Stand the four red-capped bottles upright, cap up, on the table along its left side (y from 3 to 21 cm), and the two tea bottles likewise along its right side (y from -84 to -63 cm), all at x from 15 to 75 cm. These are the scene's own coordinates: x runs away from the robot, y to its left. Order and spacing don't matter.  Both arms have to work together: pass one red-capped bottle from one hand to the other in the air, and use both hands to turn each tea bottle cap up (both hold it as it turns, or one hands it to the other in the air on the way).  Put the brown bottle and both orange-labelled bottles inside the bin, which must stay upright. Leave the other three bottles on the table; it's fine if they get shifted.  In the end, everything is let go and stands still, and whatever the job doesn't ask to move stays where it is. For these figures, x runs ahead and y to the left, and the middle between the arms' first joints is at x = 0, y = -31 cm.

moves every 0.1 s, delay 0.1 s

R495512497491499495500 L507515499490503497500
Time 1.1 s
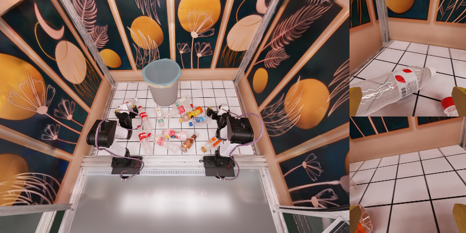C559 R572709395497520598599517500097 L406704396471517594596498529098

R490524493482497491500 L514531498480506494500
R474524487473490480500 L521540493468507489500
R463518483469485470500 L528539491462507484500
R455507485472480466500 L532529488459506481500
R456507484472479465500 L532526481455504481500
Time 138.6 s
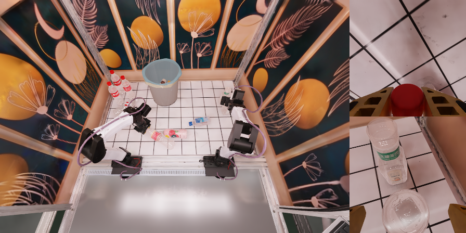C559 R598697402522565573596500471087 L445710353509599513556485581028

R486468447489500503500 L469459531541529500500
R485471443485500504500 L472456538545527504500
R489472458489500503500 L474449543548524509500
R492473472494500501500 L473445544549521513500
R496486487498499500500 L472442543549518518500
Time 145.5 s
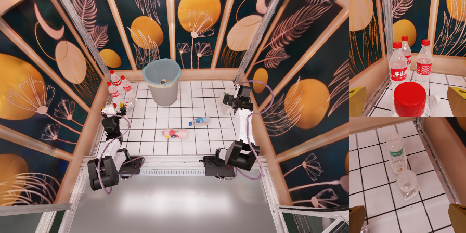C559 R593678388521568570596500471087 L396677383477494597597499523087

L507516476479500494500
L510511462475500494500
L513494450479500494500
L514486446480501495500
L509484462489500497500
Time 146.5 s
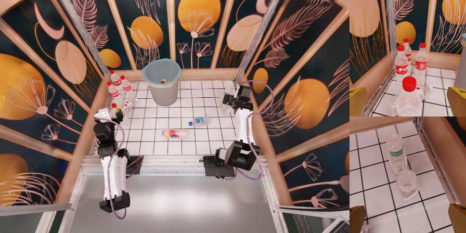C559 R593678388521568570596500471087 L401662363476503597597499524087

L503497498
L503496499
L502496499
L502496499
hold
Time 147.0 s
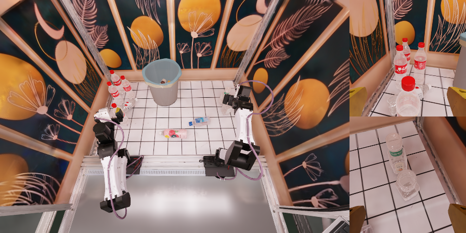C559 R593678388521568570596500471087 L401661362477504597597499523087

hold
hold
hold
hold
hold
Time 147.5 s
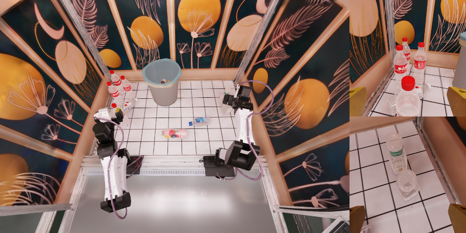C559 R593678388521568570596500471087 L401662362477504597597499523087

hold
hold
hold
hold
hold
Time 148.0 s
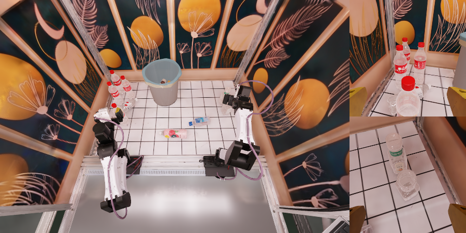C559 R593678388521568570596500471087 L401662362477504597597499523087

hold
hold
hold
hold
hold
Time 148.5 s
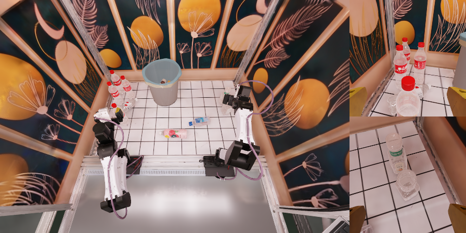C559 R593678388521568570596500471087 L401662362477504597597499523087

done
